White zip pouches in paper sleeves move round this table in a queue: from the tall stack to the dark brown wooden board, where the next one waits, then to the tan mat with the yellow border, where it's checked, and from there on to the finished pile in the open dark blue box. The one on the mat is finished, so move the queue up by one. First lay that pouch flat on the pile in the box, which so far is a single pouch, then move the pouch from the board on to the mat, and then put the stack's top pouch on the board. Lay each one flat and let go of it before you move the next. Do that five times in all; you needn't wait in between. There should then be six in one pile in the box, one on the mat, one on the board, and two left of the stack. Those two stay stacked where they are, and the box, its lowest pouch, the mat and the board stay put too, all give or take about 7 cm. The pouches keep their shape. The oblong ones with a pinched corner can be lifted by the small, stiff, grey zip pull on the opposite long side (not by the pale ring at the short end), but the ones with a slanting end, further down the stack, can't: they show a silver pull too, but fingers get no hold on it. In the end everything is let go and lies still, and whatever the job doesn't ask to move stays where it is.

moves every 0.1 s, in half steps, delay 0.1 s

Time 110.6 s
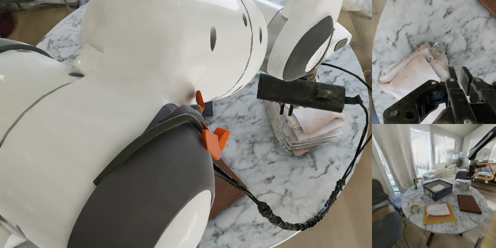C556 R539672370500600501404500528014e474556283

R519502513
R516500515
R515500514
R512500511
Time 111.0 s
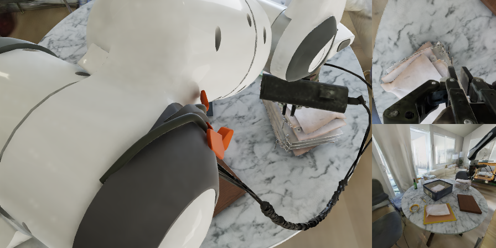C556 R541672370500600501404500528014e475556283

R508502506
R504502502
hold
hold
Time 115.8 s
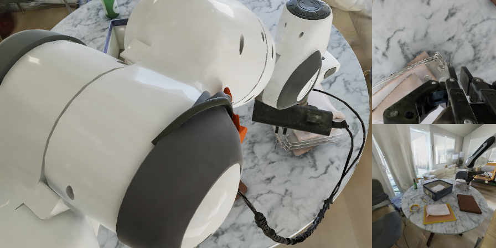C556 R539690369500600500404500529014e479560289

R500498500500500500486
R500498500500500500489
hold
hold
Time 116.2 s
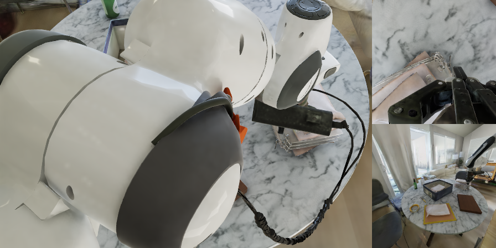C556 R539690369500600500404500529001e479560289

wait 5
R500488500
R500476500
R500452500
R499430498
R496412495
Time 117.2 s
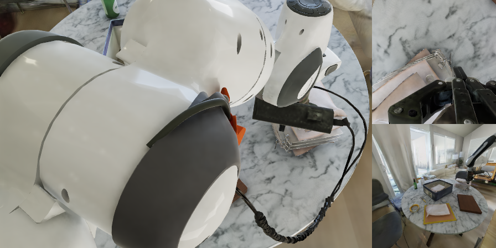C556 R539687370501600501404500529001e478559288

R495402494
R492426494
R492456494
R492484494
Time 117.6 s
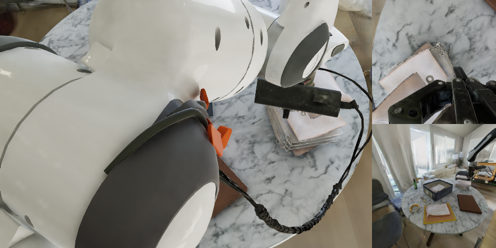C556 R540675370502600501404501529001e474557284

R492498494
R492502494
R493502495
R495502497
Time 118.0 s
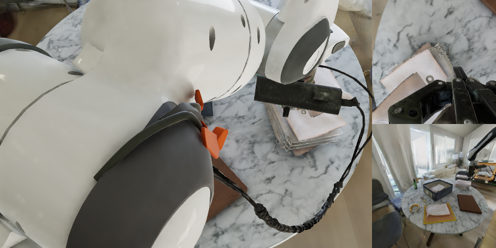C556 R539673370501600500404501529001e474556283

hold
hold
R498498504
R500498506
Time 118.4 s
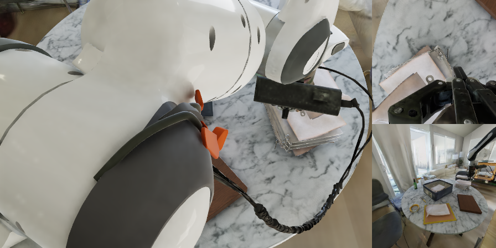C556 R539674369500600499404501529001e474556283

R500500506
hold
hold
hold
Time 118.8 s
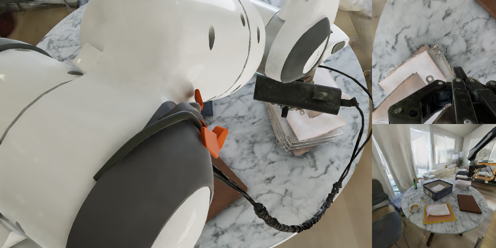C556 R538673369500600500405500530001e474556283

hold
hold
hold
hold
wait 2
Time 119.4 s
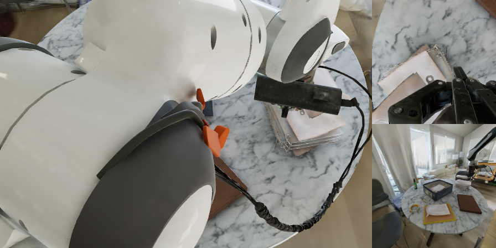C556 R538674370500600500404500529001e474556283

R488494495500506500498
R475490492500512500498
R450490488500522500498
R426492479502532499498
R407496469502538499498
R395500461500542497498
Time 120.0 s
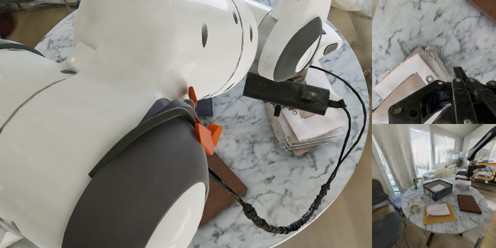C556 R533674370498600499407499538001e472555282

R404500462502540496498
R402504463503542495498
R402508463503544495498
R409508465503542495498
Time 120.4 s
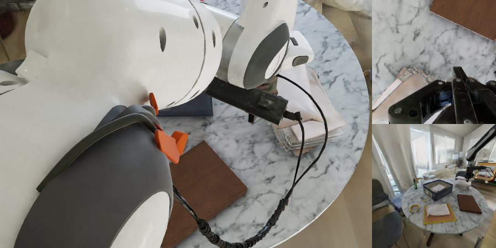C556 R519675367498600498416499555001e466553278

R408510463505542493498
R406510465505542493498
R412508465505540493498
R408508463506542495498
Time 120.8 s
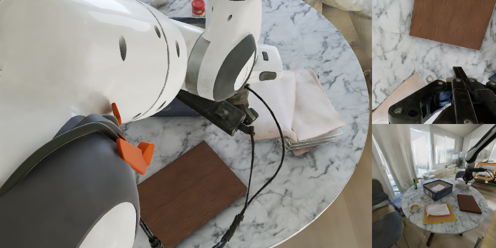C556 R506677364498600497428500570001e461551274

R408508463506544495498
R413508464505540493498
R412508462503542495498
R411510464503544495498
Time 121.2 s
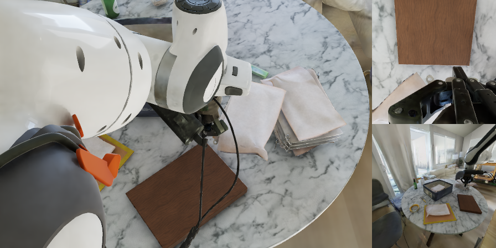C556 R493679361498600498443501582001e456550270

R416510467505540493498
R415512465505542493498
R413516464505542493498
R419516464505540493498
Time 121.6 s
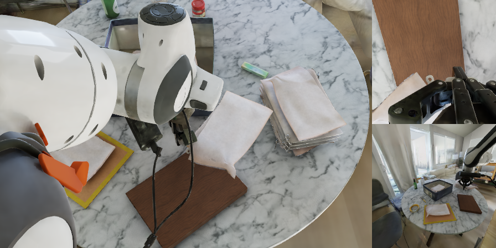C556 R480681358497600497460501591001e452549266

R422526464505540493498
R423534466505540493498
R423540466505542493498
R430554468505538493498
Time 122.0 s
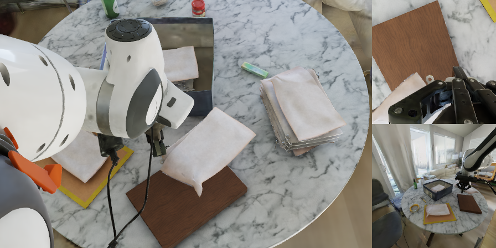C556 R467686355497600497477502597001e449549265

R441564471506534495498
R455564475505526496498
R473566481503520497498
R484560487503514497498
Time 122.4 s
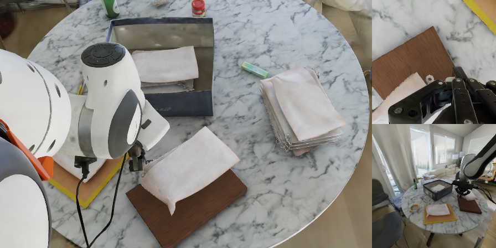C556 R457694352498600498491501600001e449549267

R492552491503510497498
R498542491502506496498
R502534493503504495498
R503528495503504495498
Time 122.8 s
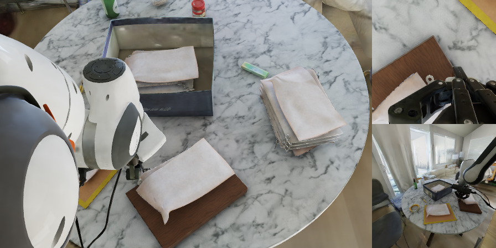C556 R455701351497600498496502600001e451550273

R506524495503502495498
R506520495503502495498
R506518495503502495498
R506520495505502496498
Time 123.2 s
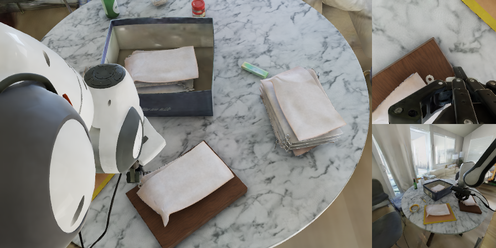C556 R455704351498600498496502600001e453551277

R506518495
R506516495
R506510495
R506506495
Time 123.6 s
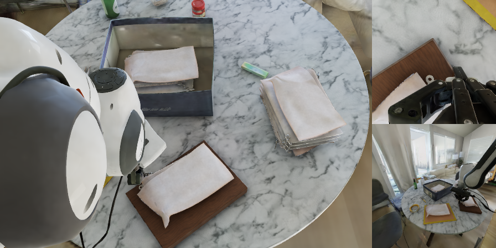C556 R455706351498600498496502600001e455552279

R506502495
R507500496
R507500496
R505502493
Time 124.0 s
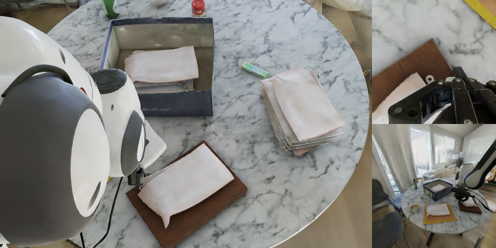C556 R455707352498600499496501600001e455552280

R502502493
R499500493
R499498496
hold
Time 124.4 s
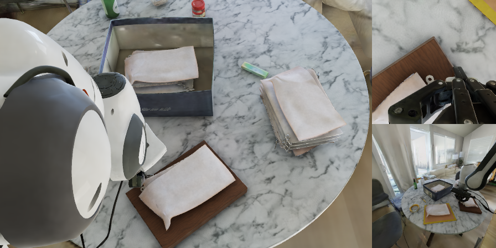C556 R456707351499600500497500600001e455552280

R502496499
R503496500
R503496500
R502496499
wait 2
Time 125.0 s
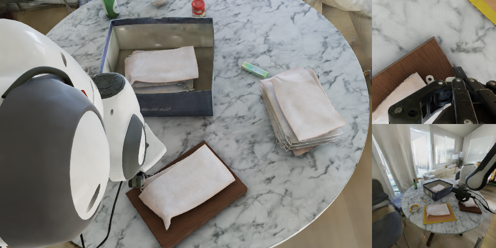C556 R456707351499600500497500600001e455552280

hold
hold
hold
hold
R498500501498500501514
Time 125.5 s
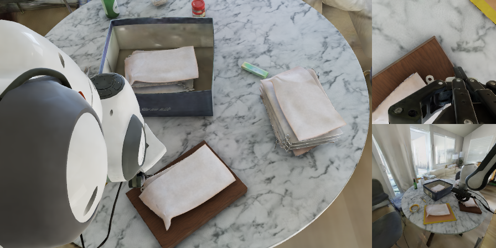C556 R456707351500600500497500600001e455552279

R498500501498500501513
R498500501498500501510
hold
hold
